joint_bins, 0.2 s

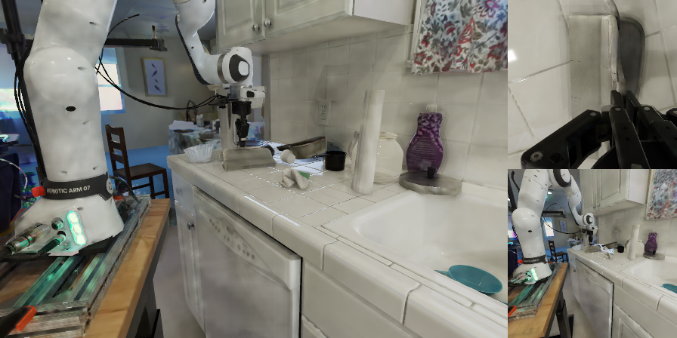R joints 29 22 20 -114 -11 133 49, 400 441 89, -3 -3 -100, -12 99 -3, 9. Camera 288 -620 284, 14 95 -27, 99 -15 -3

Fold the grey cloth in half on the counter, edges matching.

129 131 128 129 126 130 130 1
